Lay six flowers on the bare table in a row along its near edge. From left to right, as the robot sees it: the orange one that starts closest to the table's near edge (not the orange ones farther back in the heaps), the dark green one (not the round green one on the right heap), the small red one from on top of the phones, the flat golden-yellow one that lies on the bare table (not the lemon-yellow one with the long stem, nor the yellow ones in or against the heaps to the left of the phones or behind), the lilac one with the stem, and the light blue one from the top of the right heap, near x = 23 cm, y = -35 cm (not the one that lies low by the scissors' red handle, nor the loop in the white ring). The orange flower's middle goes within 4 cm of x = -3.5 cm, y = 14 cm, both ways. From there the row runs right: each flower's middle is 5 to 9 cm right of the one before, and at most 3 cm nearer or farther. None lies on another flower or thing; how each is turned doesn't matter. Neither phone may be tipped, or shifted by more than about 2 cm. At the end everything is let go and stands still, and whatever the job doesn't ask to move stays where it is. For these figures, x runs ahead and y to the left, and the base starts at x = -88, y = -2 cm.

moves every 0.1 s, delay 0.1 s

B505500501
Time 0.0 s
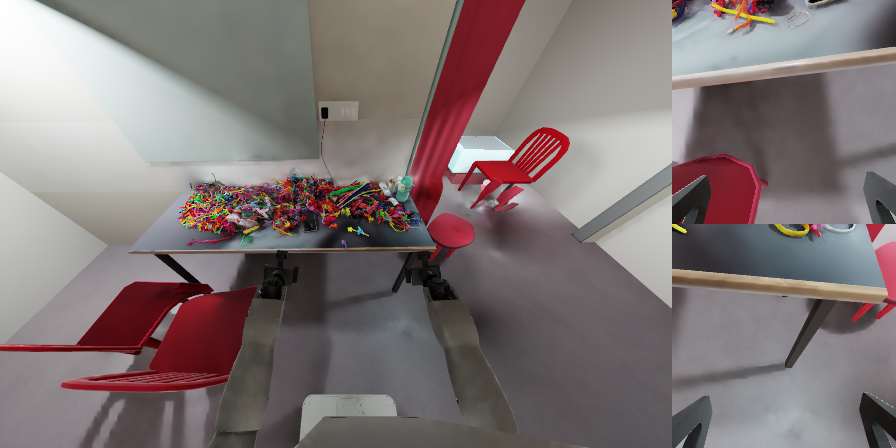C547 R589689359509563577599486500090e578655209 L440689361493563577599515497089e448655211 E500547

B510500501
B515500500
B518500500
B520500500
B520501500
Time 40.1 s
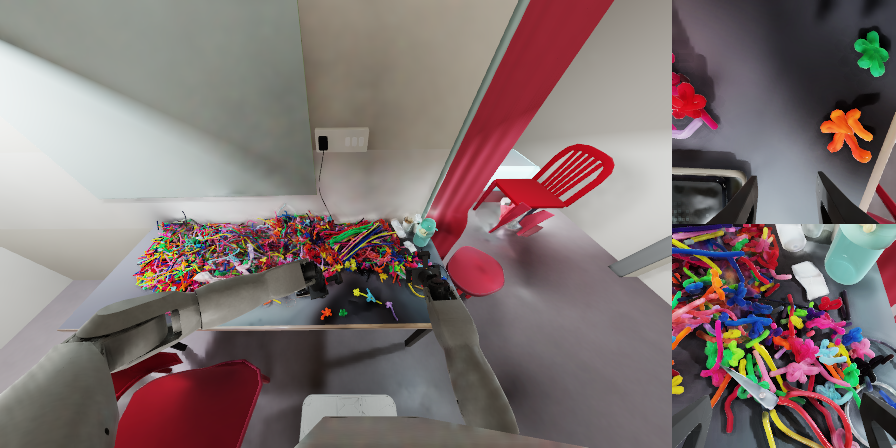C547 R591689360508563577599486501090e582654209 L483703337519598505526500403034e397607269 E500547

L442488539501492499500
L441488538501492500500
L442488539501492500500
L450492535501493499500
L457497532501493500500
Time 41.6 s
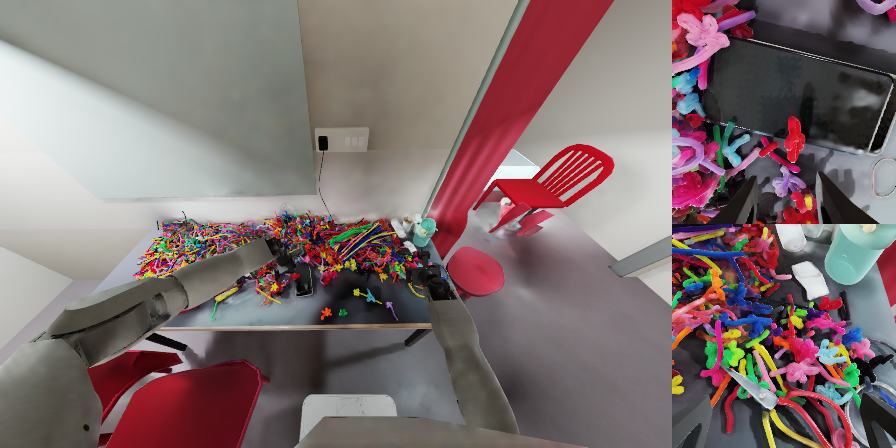C547 R591689360508563577599486501090e582654209 L447702364519598510542501409034e394601271 E500547

L500509497
L500518496
L503528497
L507534499
L508528499
L508521498
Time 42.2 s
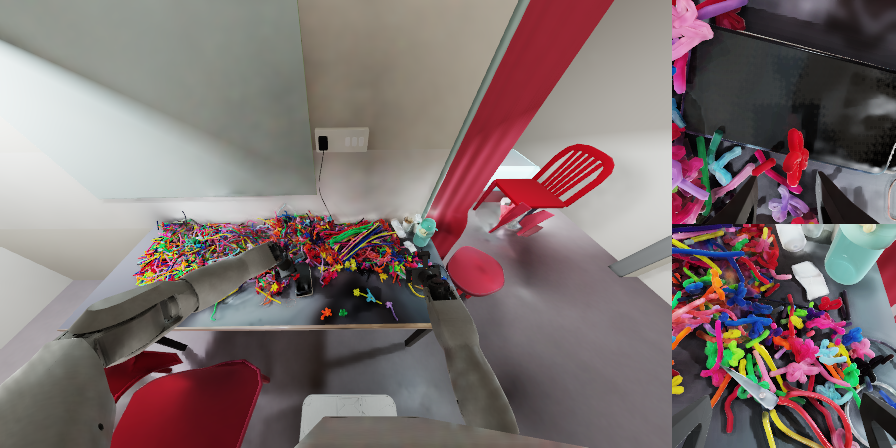C547 R591689360508563577599486501090e582654209 L448712363519598510542500409034e398606272 E500547

L504513500
L501509501
L501504501500500500495
L500502501500500500495
L500500501500500500492
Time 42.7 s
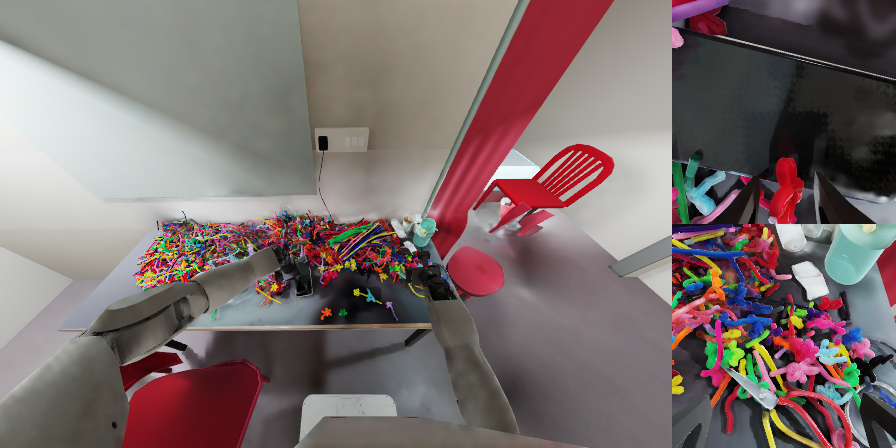C547 R591689360508563577599486501090e582654209 L450717363520598509542500409030e401609273 E500547

L500500500500500500492
L500500500500500500492
L500500500500500501492
L500500500500500501492
L501501499500500500493
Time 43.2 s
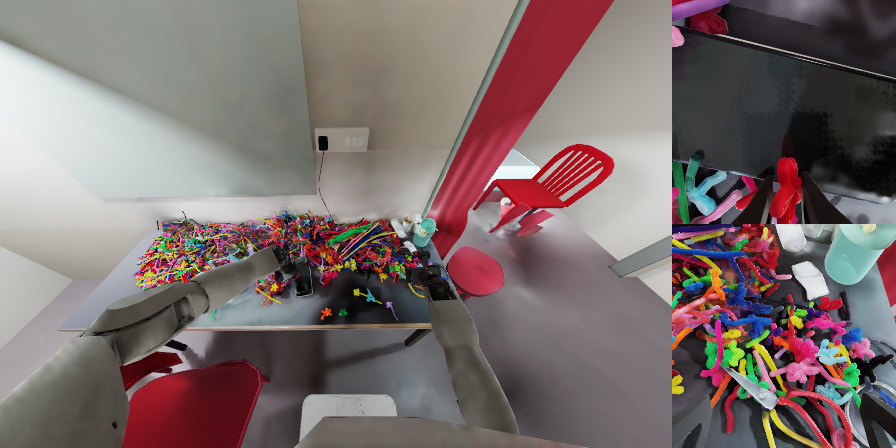C547 R591689360508563577599486501090e582654209 L449717363520598509542500409015e402609273 E500547

L500500500500500500494
L500500500500500500495
L500500500500500500495
L500500500500500500506
hold
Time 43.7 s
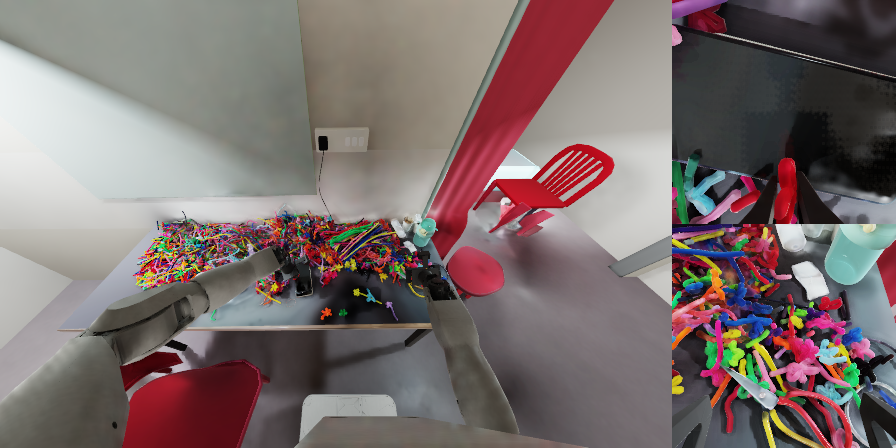C547 R591689360508563577599486501090e582654209 L449717363520598509542500409011e401608273 E500547

L499494500
L498487499
L501475495
L501464494
L518469489
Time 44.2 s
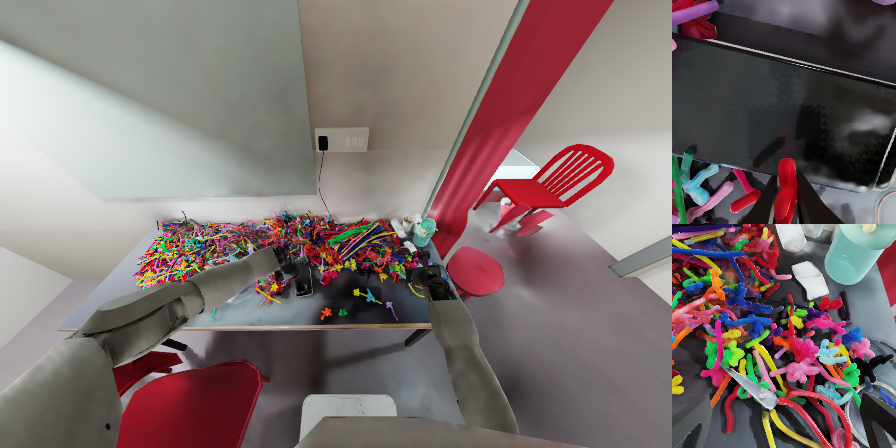C547 R591689360508563577599486501090e582654209 L451712360519598508542499409011e399607272 E500547

L536478485
L539487485
L534494485
L516498493
L503498500
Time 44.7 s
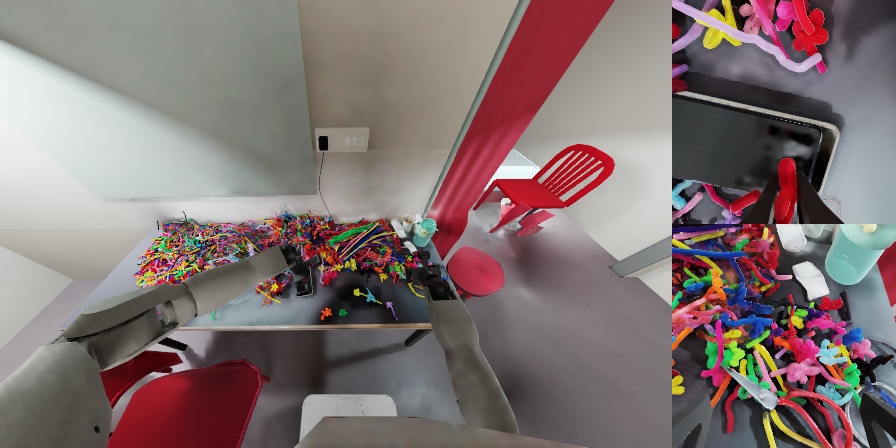C547 R591689360508563577599486501090e582654209 L465704354520598508541500409011e396605270 E500547

L498498503
L497497503
L498498503
L498498503
L498499502
L498499501
L498499501
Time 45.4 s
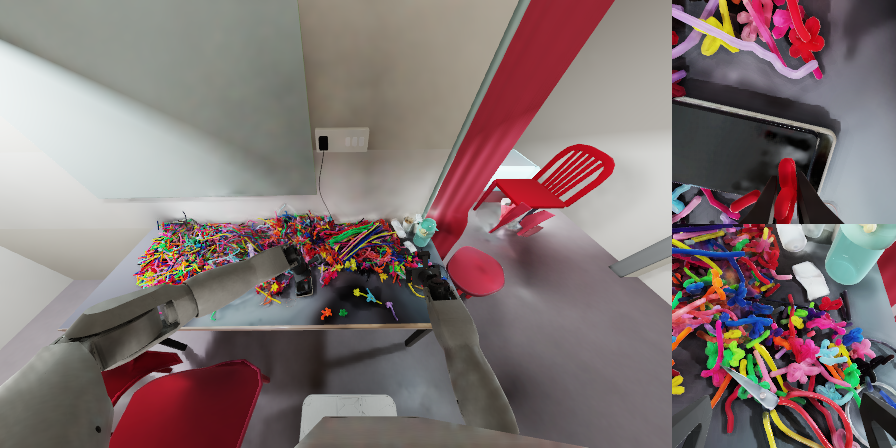C547 R591689360508563577599486501090e582654209 L466703355520598509541500409011e397606270 E500547

hold
hold
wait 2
L510501494500501500500
L520502489500503500500
L538504480500505500500
